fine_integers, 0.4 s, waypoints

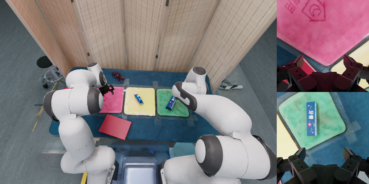R 454 -287 246, 6 -2 -100, -44 -90 -1, 80. L 505 285 110, -17 -21 -96, 71 -71 3, 85. Camera -87 17 1123, 55 2 -84, 7 -100 2
45423,-28711,24589,30521,-7027,968,7971,50456,28498,11017,27656,11388,-3669,8486

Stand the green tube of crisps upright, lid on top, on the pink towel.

45266,-29010,24899,30470,-6973,1128,7965,46101,45103,11738,25631,12236,-6014,8466
